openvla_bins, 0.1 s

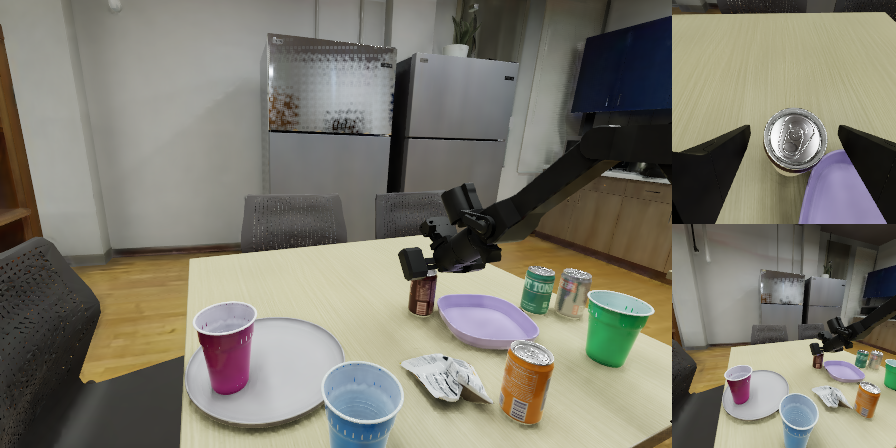R 201 105 733, -28 42 86, 94 -7 33, 81. Camera 393, 3 -96 -26

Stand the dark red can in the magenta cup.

128 128 129 128 128 128 239
